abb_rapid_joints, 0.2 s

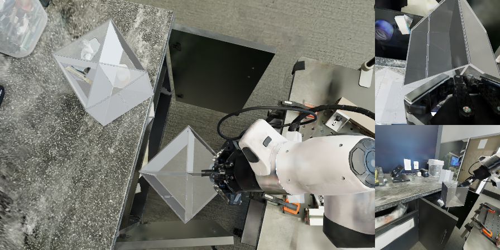R joints 21 6 -5 -159 0 201 -1, 506 142 471, 57 16 -81, -28 96 -1, 4. Camera 533 205 1208, 6 -20 -98, -96 -30 0
MoveAbsJ [21.0,5.8,-5.4,-158.7,0.2,201.4,-1.0], vmax, fine, tool0;
g_MoveTo 3.9;

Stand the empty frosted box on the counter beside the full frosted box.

MoveAbsJ [21.4,-7.1,-3.1,-160.8,5.9,195.4,-4.8], vmax, fine, tool0;
g_MoveTo 0.0;
